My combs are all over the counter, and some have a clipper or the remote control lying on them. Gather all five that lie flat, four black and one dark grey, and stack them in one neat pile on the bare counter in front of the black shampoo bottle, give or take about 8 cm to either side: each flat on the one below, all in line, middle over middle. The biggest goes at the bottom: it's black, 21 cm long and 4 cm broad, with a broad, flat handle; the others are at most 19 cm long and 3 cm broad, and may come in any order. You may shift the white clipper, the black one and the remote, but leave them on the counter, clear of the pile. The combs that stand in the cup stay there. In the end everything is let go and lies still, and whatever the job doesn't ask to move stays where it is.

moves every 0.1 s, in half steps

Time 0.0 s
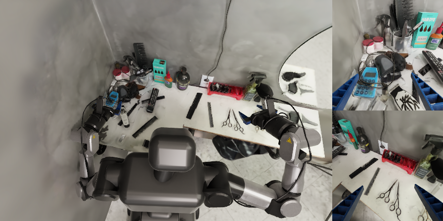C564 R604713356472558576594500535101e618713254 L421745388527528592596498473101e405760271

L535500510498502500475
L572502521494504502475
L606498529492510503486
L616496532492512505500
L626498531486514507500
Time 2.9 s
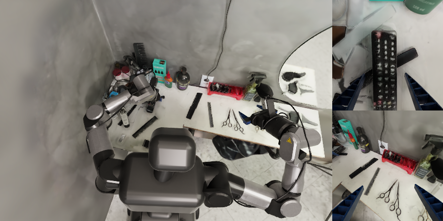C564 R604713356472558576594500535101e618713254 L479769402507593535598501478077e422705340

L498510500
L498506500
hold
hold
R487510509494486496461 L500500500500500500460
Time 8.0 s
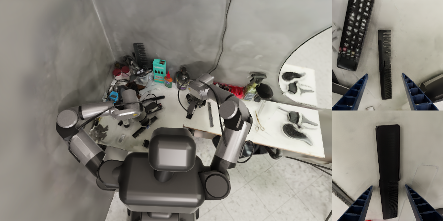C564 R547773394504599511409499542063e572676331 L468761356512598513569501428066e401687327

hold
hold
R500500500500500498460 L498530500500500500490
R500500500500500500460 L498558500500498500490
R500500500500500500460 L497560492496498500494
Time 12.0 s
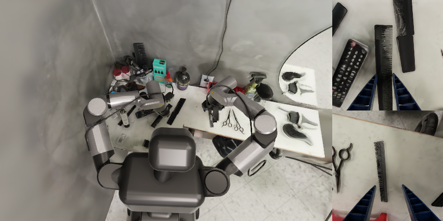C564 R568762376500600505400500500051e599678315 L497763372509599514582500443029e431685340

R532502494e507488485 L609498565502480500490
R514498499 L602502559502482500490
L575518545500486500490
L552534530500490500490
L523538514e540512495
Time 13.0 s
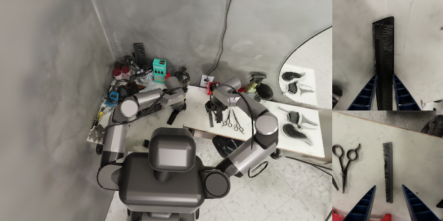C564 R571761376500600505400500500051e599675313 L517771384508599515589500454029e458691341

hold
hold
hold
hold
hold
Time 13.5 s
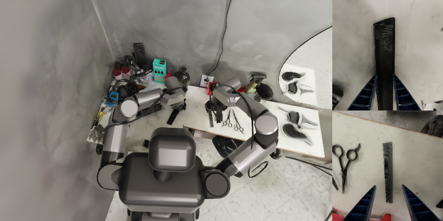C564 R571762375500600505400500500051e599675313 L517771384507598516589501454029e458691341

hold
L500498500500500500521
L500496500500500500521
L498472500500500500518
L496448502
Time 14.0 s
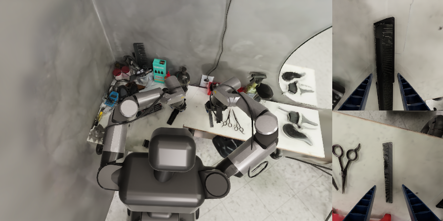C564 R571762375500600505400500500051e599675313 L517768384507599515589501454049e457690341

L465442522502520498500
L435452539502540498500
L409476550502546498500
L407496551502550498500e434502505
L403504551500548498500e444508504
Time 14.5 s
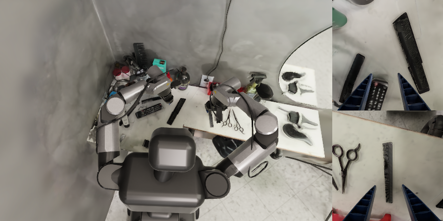C564 R571762375500600505400500500051e599675313 L498760395514598513562501422049e445688342

L407504549500546498500
L419504542500538496500
L432502537500532496500
L448502528500526498500
L461502521498520498500
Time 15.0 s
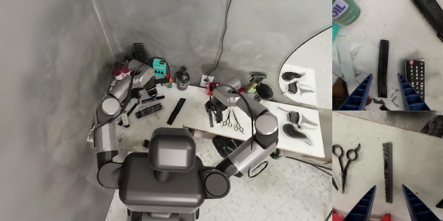C564 R571762375500600505400500500051e599675313 L480761405519598508532501405049e440691343

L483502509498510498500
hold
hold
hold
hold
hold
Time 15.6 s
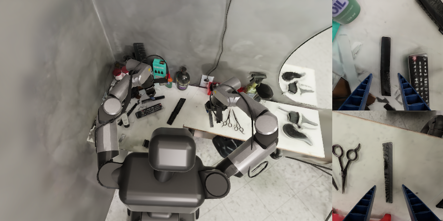C564 R571762375500600505400500500051e599675313 L479761405520598507530500405049e441693343

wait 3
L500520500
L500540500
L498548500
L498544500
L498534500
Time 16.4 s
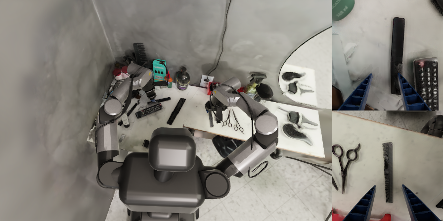C564 R571762375500600505400500500051e599675313 L479770406521598507530500405049e440696343

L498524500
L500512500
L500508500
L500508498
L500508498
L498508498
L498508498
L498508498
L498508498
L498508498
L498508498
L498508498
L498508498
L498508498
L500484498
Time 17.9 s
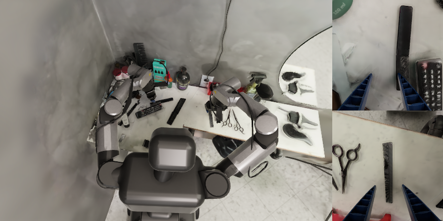C564 R571762375500600505400500500051e599675313 L479771406520598507530500405050e441697343

L500460498
L530442496502500498500
L556440494504498494500
L571464489503502492500
L573490489503502492500
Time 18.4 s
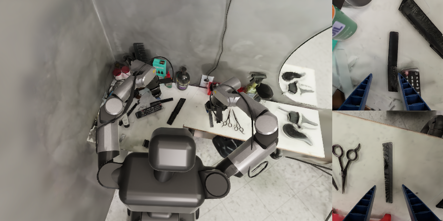C564 R571762375500600505400500500051e599675313 L490761404524597508531500405050e443692343

L561502488503500492500
L549502491502502494500
L524500496
L508500499e504492498
Le498490498
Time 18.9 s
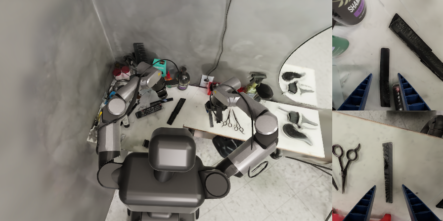C564 R571762375500600505400500500051e599675313 L498761402528596509530500405050e446692343

L496498502
hold
hold
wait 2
L498520500
L498540500
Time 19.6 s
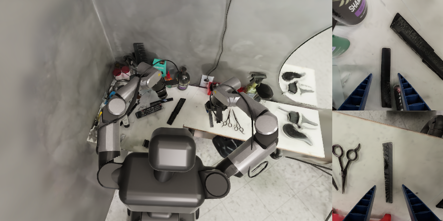C564 R571762375500600505400500500051e599675313 L498763403528596509530500405050e445693343

L496550498
L498546498
L500536496
L500528496
L500514498
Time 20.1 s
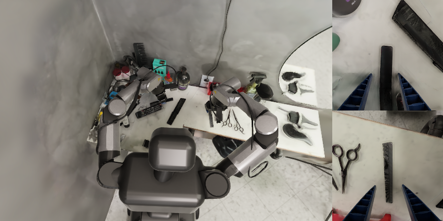C564 R571762375500600505400500500051e599675313 L497771403528596509531500405050e444697343

L502506498
L502504498
hold
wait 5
L502500500500498500460
L502500500500498500460
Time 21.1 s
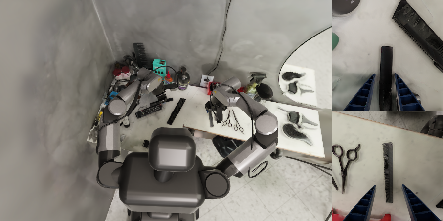C564 R571762375500600505400500500051e599675313 L498772403528596510531500405030e444697344

L500500498500500500464
L500500498500500500477
L498500500500500500477
L498500500500500500477
L500478504
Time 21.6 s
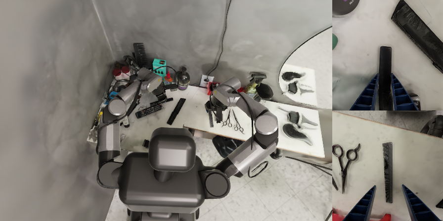C564 R571762375500600505400500500051e599675313 L497772402528596509531500405023e444696343

L503456510
L523432506502488498490
L536424498502476498490
L549452479502464500490
L556486464502452500490
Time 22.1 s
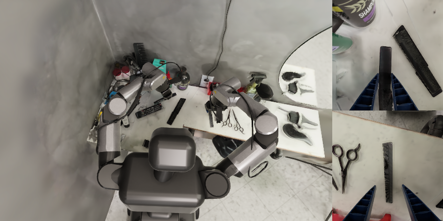C564 R571762375500600505400500500051e599675313 L505760400525596515553500415023e447689342

L557504454502450502490
L555502456502450502490
L553502458502456500490
L548504463502462500490
L532524476502472502490
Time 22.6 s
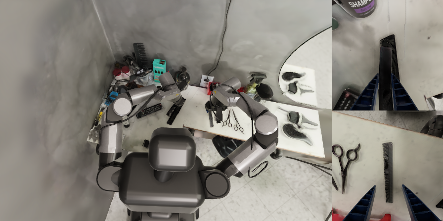C564 R571762375500600505400500500051e599675313 L517762390516596525584500446023e452683340

L525542482502484502490
L511540491500494500490e507530508
L504530496e497530508
L504516496
L504504498
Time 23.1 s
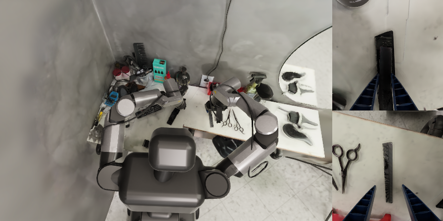C564 R571762375500600505400500500051e599675313 L519770388514596525587500450023e454687341

L504498500
L504498500
L504498500
L504498500
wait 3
L502498500500500500540
L500496500500500500540
L498472498500498502540
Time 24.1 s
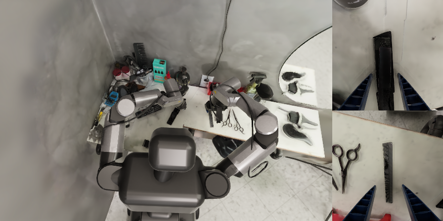C564 R571762375500600505400500500051e599675313 L519769388514596525587501450056e454686341

L496450498500496502525
L461448485492480503511
L420460471484464505500
L393476465480466507500
L383488466480470507500
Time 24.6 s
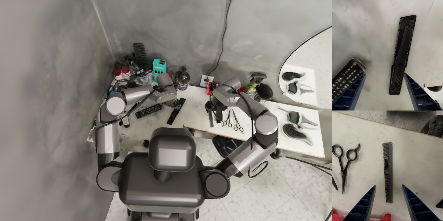C564 R571762375500600505400500500051e599675313 L503759381505598517595500470074e444679339

L378496470480472505500
L376496471480474505500
L374496473482472503500
L376494475482472501500
L372494479482470501500
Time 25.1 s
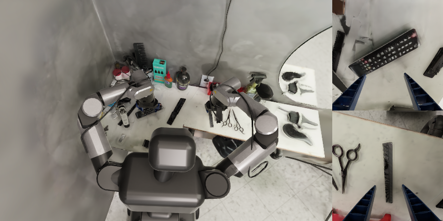C564 R571762375500600505400500500051e599675313 L471758374500600501600500494074e422677335

L374494483484468501500
L379496486486464499500
L383496488488460499500e439490462
L399496495490460499500e453488465
L416494502494462498500
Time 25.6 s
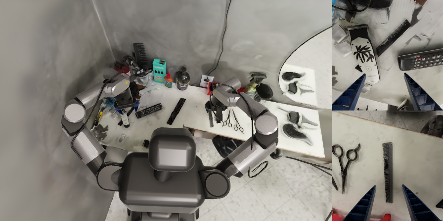C564 R571762375500600505400500500051e599675313 L443756371502599490597501526074e407676327

L440496502496468498500
L456498503496472498500
L478500502498484498500
L490500501
hold
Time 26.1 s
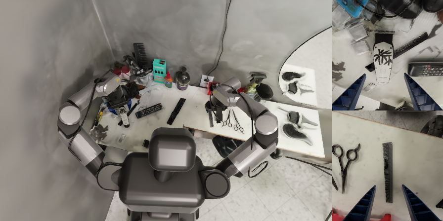C564 R571762375500600505400500500051e599675313 L436756372505599489592500540074e403676325

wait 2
R500522500500500500495 L494520498500508500500
R500542500500502500495 L490542497500516500500
R502552494 L492554495498512502500
R502548496 L496554496
R504536496 L500542498
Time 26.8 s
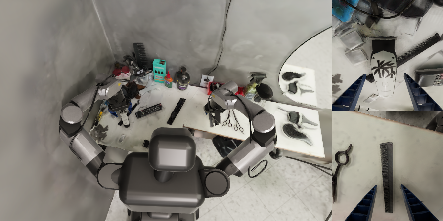C564 R571770376500600506400500500047e599678315 L435765372504599489594500533074e403679326

R504528496 L498532498
R502514498 L500516500
R502506498 L500506498
R502502498
hold
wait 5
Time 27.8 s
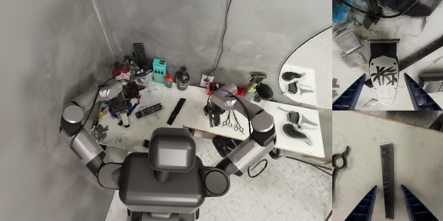C564 R571773375500600505400500500047e599679315 L434769372503599488594501533074e403681327

R500502500500500500460 L500500500500500500460
R500500500500500500460 L500500500500500500460
R500500500500500500466 L500500500500500500460
R500500500500500500480 L500500500500500500460
R500500500500500500480 L500500500500500500460
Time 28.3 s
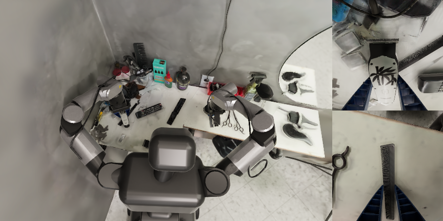C564 R571773375500600505400500500020e599679315 L434769372503599488594501533042e403681327

R500500500500500500480 L500500500500500500460
hold
R498476500
R496452500
R453442511502510502490 L500480500
R415444518502520502490 L500460500
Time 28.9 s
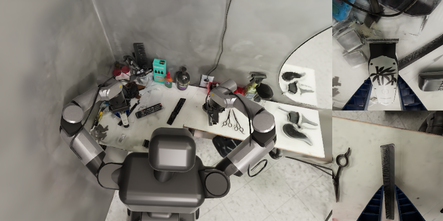C564 R566765375500600504400500507020e596676316 L434767371503599488594502533042e403680326

R381466522502522500490 L519442483502510498490
R369486523502526500490 L536436463502522498490
R363496520500526500490 L558458436502536498490
R365496521500528500490 L571480421502546498490
R373498519502526500490 L572494413500548500490
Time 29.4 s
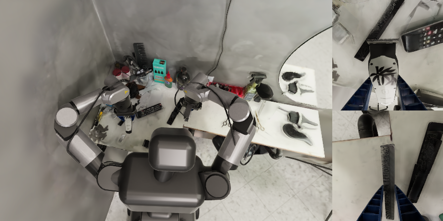C564 R537763380502600504405500532020e577673328 L445758359501599487600501509042e402674322

R383500516502522500490 L572496417500548500490
R409512514500516502490 L561514428500542500490
R431526511500512502490 L550530442502534500490
R466534506500508500490 L530544466500520500490
R482536495 L513550483500508500490
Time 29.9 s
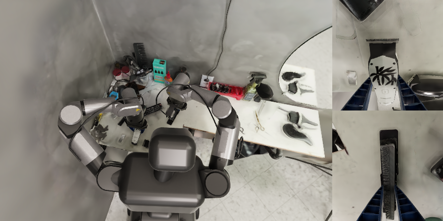C564 R517768383503600505411500545020e562681335 L459764343497599489597501477042e407673325

R494520496 L502542494
R494506496 L500530496
R494500498 L500514500
L500504498
hold
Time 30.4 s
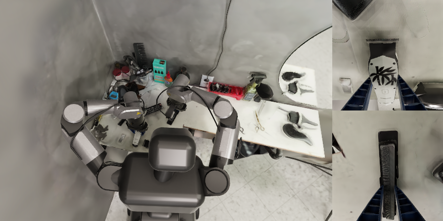C564 R517770383502600505411500545020e564686336 L459769342496599489597501477042e407675327

hold
hold
R498498500500500500527 L500500500500500500524
R498496500500500500527 L500498500500500500524
R504474500500502500522 L498472504500502498520
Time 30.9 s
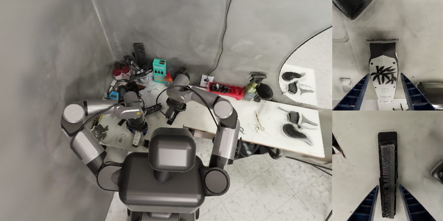C564 R517769382502600504411500545044e564685336 L459769342496599488597501476062e407675326

R510450501500502500505 L495448508
R550440501502510500500e533448478 L476450554512510497500
R586444498502518500500e558442468 L454464591520522495500
R622458498502524498500 L441484608522524492500
R626468491500524500500 L440498610521524490500
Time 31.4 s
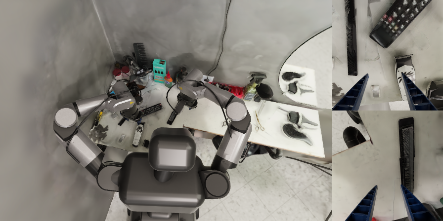C564 R535757381503600504417500556046e576676329 L450760360500600502591500459064e402674322

R630476489500524500500 L444504594517522491500
R626474489500524500500e567472449 L452504582514518493500
R624476489500524500500e555472450 L462502565512512493500
R624474493502524498500 L469502550510508495500
R606478493500522498500 L482502527504504498500
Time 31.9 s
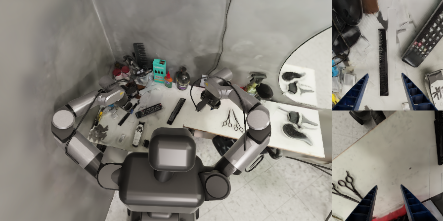C564 R566751379504600503431500572046e591671318 L440761378507599512584501446064e398677321

R592480494500520500500 L493500509
R572484495502514500500
R560488496500512500500e512484477
R532494498e501484488
R514494501
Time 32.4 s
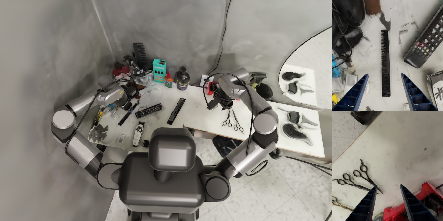C564 R580748377504600502439500579046e596670313 L440761378507599512584501446064e398678321

hold
hold
hold
hold
L500522500500500500483
L500542500500500500483
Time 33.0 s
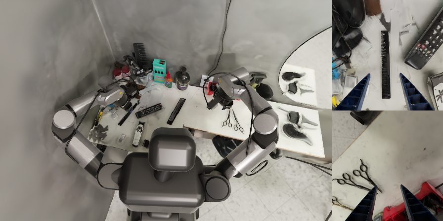C564 R580748378504600503439500579046e596669313 L440763379507599512584500446053e398678321

L500550496500500500490
L500544496
L498532496
L500524498
L500514500
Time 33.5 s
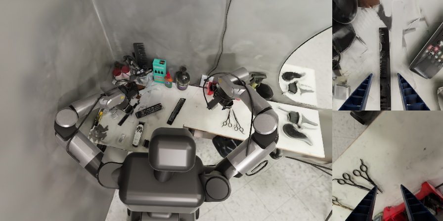C564 R580748378504600503439500579046e596669313 L440771378508599513584500446048e398681322

L500506498
hold
hold
L498500500500500502460
L498500500500500502460
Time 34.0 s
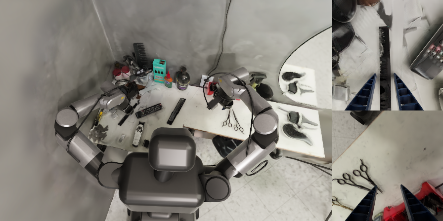C564 R580748378504600503439500579046e596669313 L440772378507599512584501446027e398681323

L500500500500502500466
L500500500500502500480
L500500500500500500481
L500500500500498500481
L500478500
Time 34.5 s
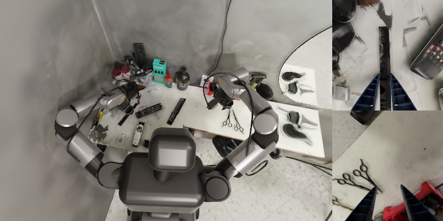C564 R580748378504600503439500579046e596669313 L440771378507599512584501446020e399681323

L502454500
L532432502
L560426502
L600452503502498498490
L622482502
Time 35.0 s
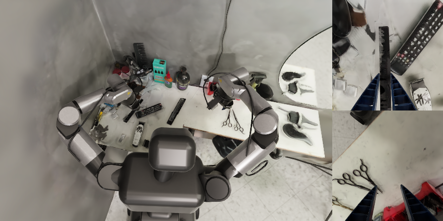C564 R580748378504600503439500579046e596669313 L454759378507599512585500448020e406676326

L632496497500498500490
L630496497
L630496499500498500490e593510546
L630498501500496500490e599516541
L629508511
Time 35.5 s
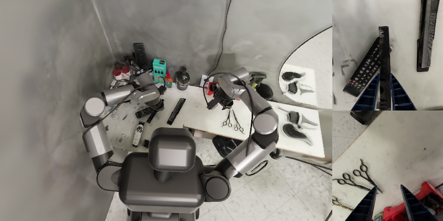C564 R580748378504600503439500579046e596669313 L488759377506599512587500451020e430678337

L626514521500496500490
L614516524
L606516523500496500490
L584518520
Re502500498 L543510509e544522499
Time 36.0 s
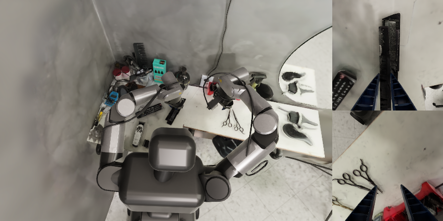C564 R580748377504600503439500579046e596669313 L513763383506599512588501453020e456685340

Re502500498 L510502501e506514504
L524510506
Re502500498 L524510506e526520498
L516516501
Re502500498 L502512502e500512502
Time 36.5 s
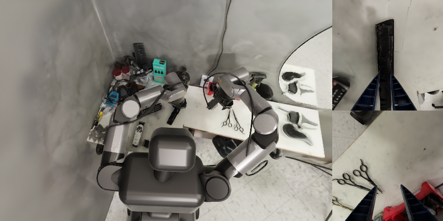C564 R580748378504600503439500579046e596669313 L517765384506599512589501454020e461689340

L504518500
L504512500
L502506500
hold
hold
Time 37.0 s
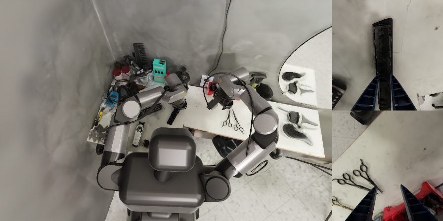C564 R580748378504600503439500579046e596669313 L517767383506599512588500453020e461690340

L500498502502498500527
L500498502502498500527
L490472497500500500522
L481448493502500500505
L453434481506500496500
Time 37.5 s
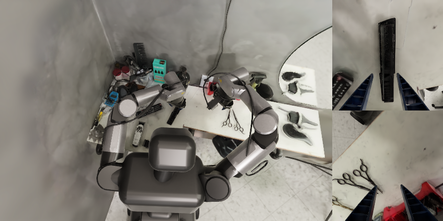C564 R580748378504600503439500579046e596669313 L514761382506599514589501454046e456686340

L426436469508500495500
L418442472508500495500e391436484
L428450473508500495500e404446475
L438462478506500498500
L455472483506500498500
